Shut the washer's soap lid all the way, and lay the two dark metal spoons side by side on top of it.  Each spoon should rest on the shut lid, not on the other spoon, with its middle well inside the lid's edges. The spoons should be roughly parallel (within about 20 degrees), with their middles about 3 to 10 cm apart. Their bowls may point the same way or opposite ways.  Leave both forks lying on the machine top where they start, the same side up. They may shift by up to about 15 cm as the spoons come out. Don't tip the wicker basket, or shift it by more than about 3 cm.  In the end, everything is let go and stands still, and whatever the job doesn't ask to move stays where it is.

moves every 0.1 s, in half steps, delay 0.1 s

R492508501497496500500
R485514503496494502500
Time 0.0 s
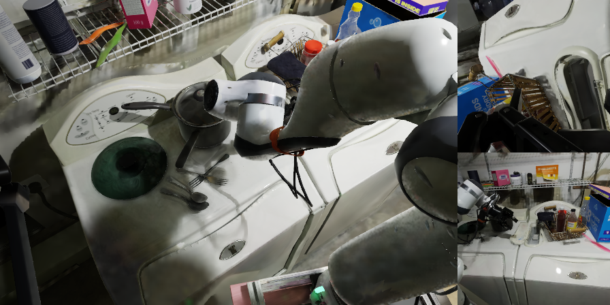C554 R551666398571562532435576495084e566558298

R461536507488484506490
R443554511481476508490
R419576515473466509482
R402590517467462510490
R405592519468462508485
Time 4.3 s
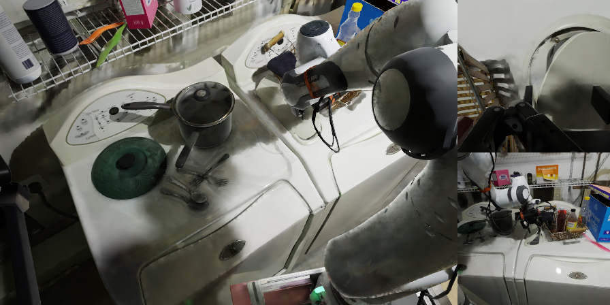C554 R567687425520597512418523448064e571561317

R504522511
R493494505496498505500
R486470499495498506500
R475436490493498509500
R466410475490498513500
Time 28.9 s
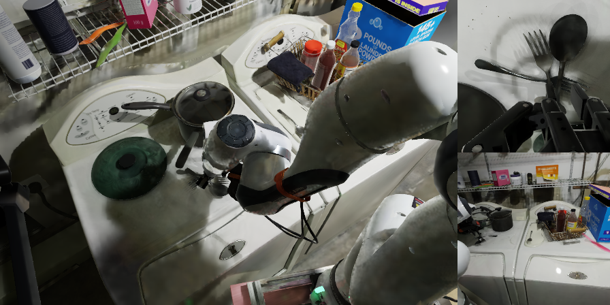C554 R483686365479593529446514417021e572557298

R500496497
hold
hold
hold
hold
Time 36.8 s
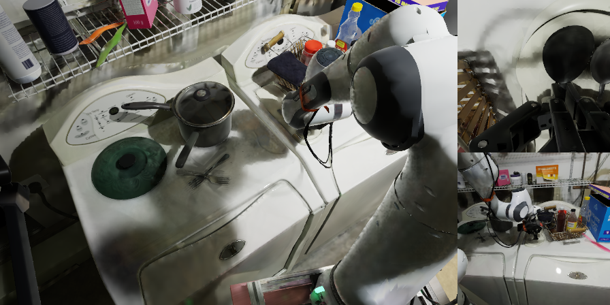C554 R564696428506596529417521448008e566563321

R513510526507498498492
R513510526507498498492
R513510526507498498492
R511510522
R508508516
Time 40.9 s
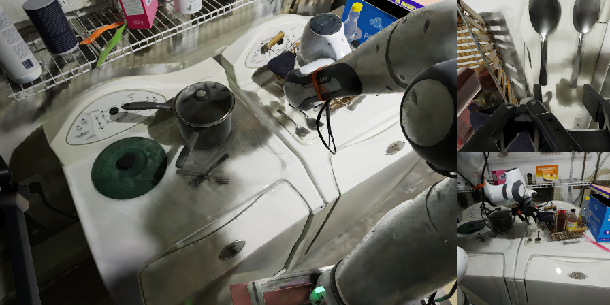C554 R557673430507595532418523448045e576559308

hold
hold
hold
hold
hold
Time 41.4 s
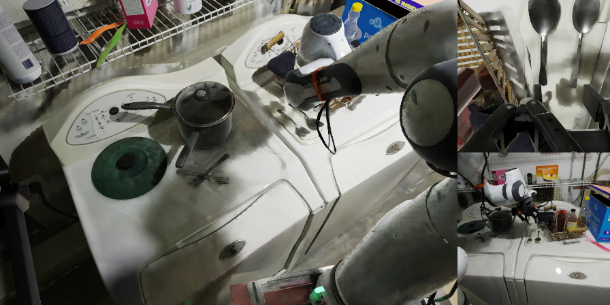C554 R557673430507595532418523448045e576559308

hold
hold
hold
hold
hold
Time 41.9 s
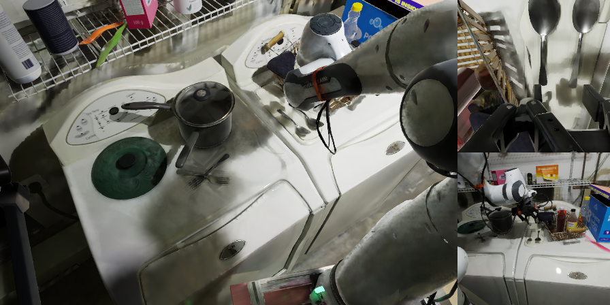C554 R557673430507595532418523448045e576559308

done
